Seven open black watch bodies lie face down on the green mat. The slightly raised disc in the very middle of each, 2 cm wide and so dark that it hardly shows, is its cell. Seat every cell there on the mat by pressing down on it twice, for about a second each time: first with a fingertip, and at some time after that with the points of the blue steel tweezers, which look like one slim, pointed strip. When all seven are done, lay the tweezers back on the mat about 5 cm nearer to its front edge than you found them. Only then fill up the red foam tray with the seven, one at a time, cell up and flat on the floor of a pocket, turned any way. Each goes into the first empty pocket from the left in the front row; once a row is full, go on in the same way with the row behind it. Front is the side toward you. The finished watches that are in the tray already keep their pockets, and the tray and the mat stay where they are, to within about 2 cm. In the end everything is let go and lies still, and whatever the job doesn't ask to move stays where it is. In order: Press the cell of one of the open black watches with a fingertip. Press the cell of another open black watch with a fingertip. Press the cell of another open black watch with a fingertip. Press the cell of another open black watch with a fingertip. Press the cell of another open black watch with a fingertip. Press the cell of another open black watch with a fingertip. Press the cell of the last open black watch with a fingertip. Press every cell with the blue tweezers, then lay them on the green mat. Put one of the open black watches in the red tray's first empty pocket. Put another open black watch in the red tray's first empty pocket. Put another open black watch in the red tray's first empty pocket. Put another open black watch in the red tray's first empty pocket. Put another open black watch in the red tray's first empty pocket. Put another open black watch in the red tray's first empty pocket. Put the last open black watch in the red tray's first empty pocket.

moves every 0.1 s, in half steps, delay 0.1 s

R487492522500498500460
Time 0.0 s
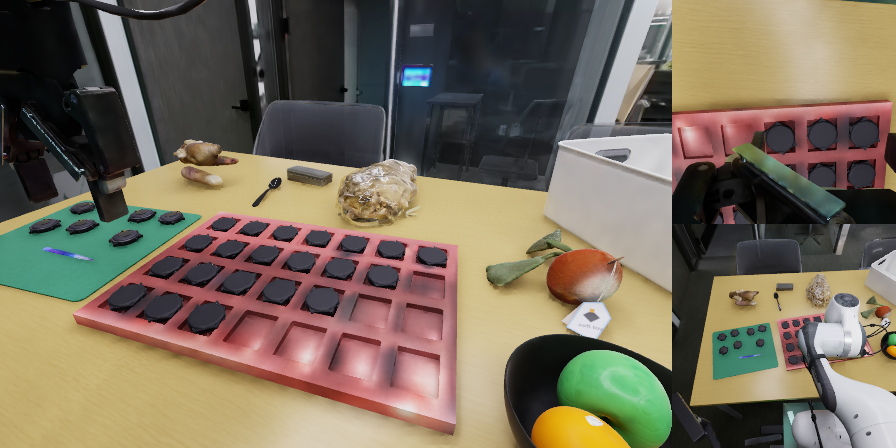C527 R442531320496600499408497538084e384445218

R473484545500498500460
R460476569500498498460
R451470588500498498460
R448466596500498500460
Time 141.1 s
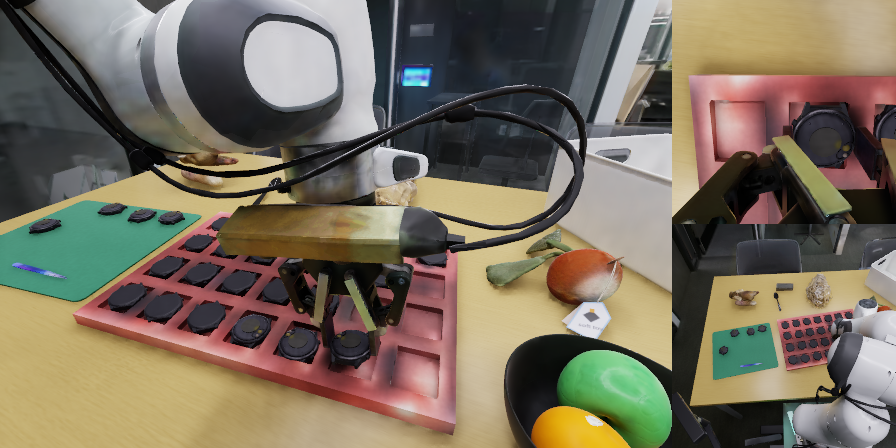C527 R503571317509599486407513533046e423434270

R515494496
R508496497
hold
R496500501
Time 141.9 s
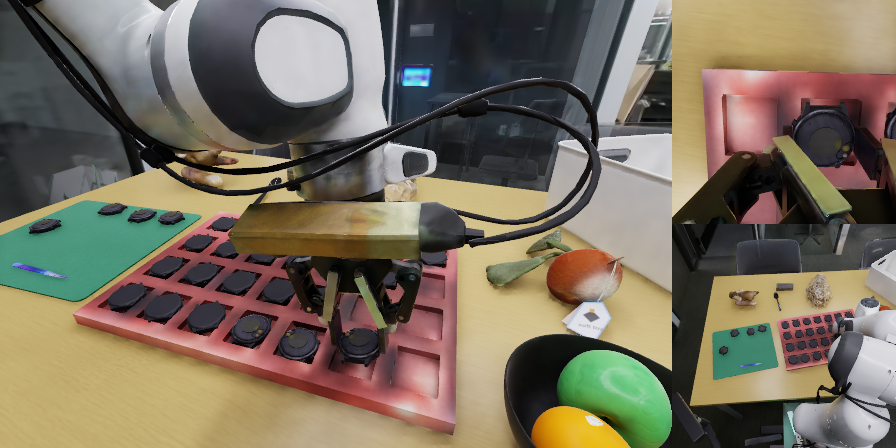C527 R505570317510599486406514531046e423434271

R497498495
R498498498
hold
hold
hold
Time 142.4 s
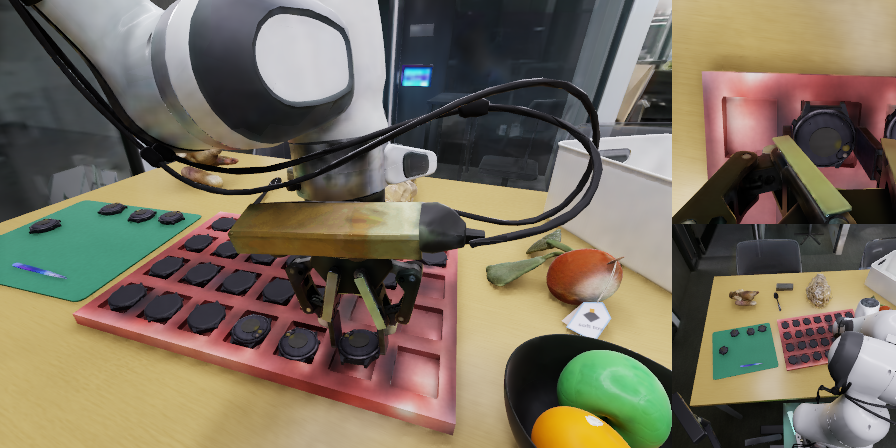C527 R505570317509599485406513531046e423434271

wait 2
R498506502
R497512504
R497520504
R498526502
R499528504
R501526504
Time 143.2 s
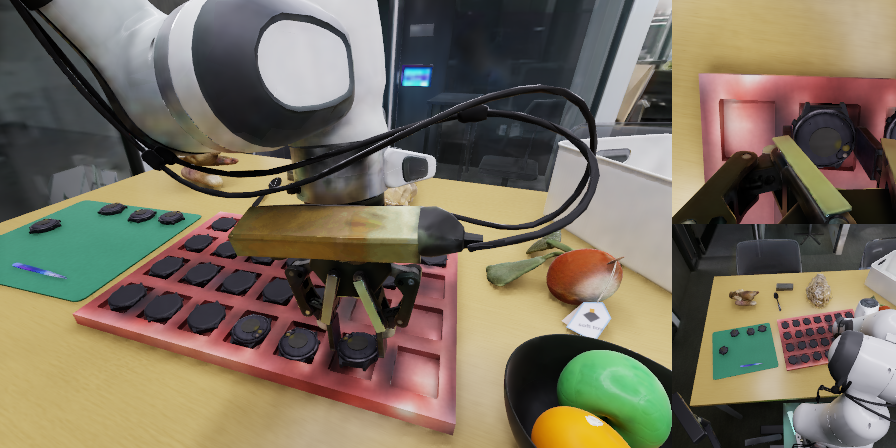C527 R505571316508598485406513531046e424434271

R503520507
R505514509
R504510513
R503510519503500494490
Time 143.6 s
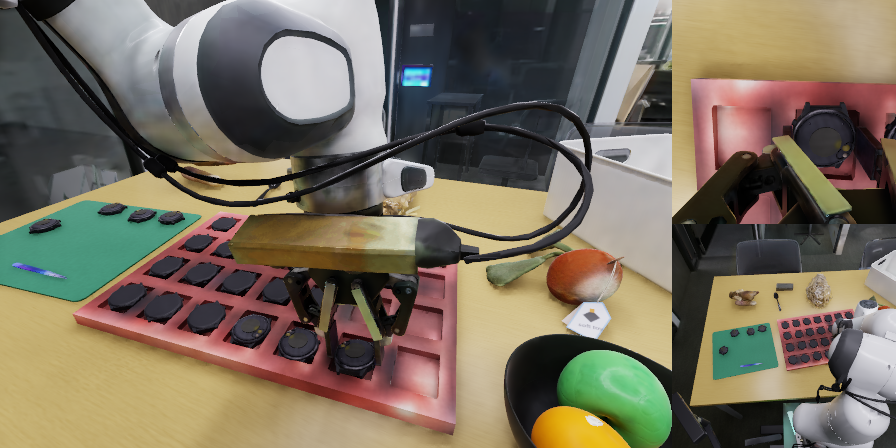C527 R504573316508598484406512531046e425435272

R497510520
R493508523
R495508520
R496508514512500504490
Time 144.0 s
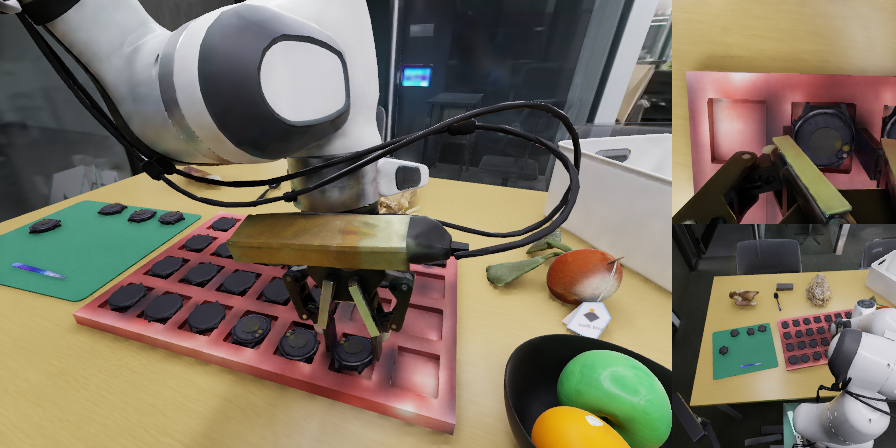C527 R503574318509598484406513532046e425435273

R499510508519500509490
R501514504526500514490
R502516498530500516490
R503516494526498514490
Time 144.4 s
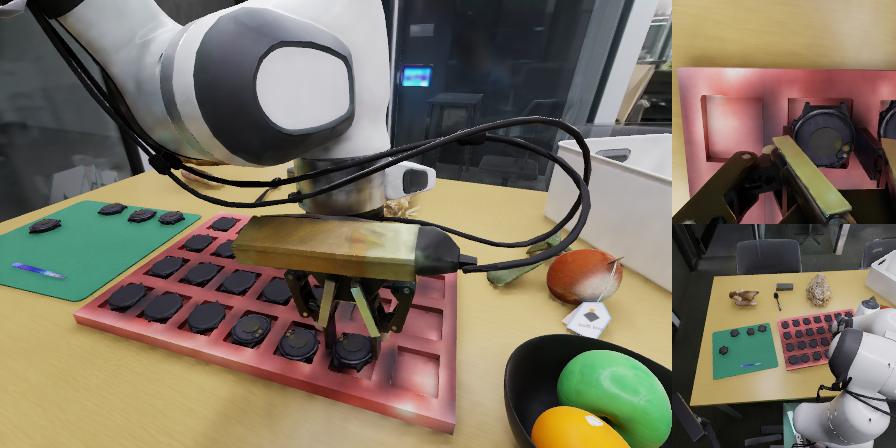C527 R503574319504599490406507533046e425435272

R501514494517498507490
R501510496512498502490
R498508500508500499490
R496508501508500501490
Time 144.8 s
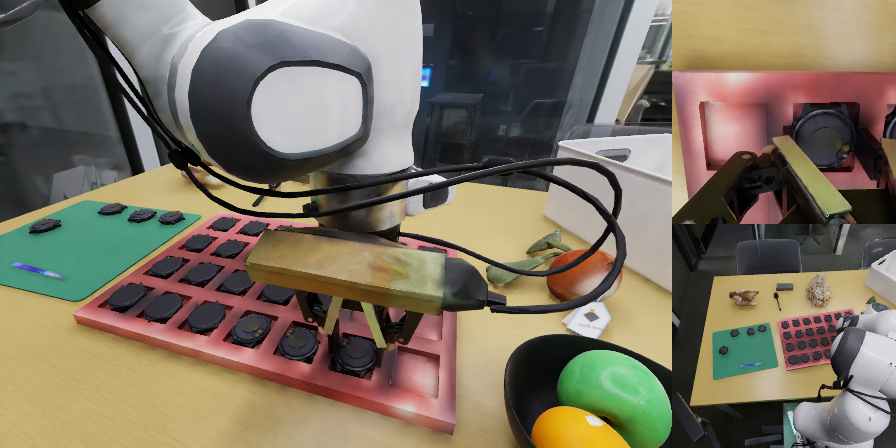C527 R504575318500600497406501533046e426435272

R496508501506500501490
R496506501
R496506501
R496506501
